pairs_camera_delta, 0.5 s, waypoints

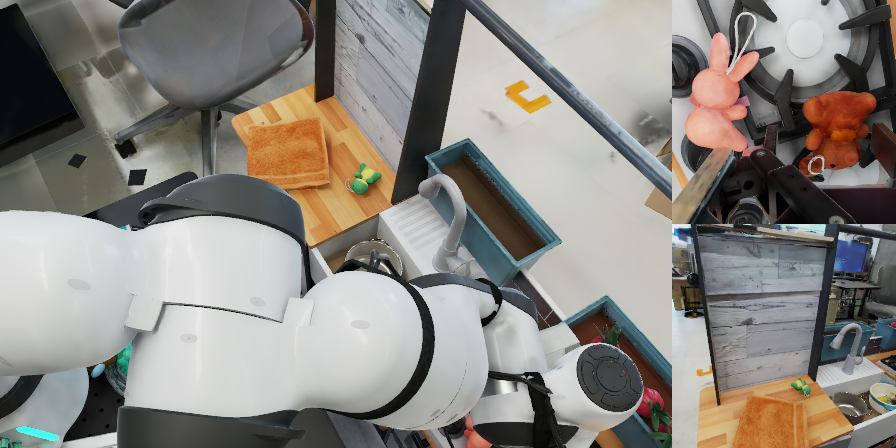R 312 313 869, 9 46 89, 95 -32 7, 70. Camera 1080, 0 -52 -85

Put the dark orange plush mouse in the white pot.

position x=+12 y=+8 z=+13 rotation rx=-0.7 ry=+1.3 rz=-1.3 grip=-4
